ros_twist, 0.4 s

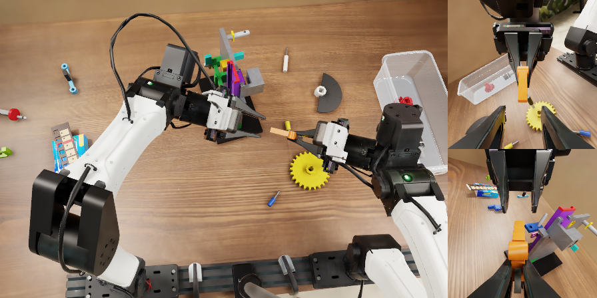R 235 -109 235, 44 86 -26, 87 -33 37, 9. L 255 -34 254, -26 -94 -22, -87 33 -37, 33. Camera -41 47 891, 37 -2 -93, -8 -100 -1

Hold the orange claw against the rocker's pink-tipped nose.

right_twist: {linear: {x: 0.000, y: 0.000, z: -0.001}, angular: {x: 0.00, y: 0.01, z: 0.00}}
right_gripper: {position: 0.000}
left_twist: {linear: {x: -0.003, y: -0.010, z: -0.001}, angular: {x: 0.00, y: 0.00, z: 0.00}}
left_gripper: {position: 0.034}
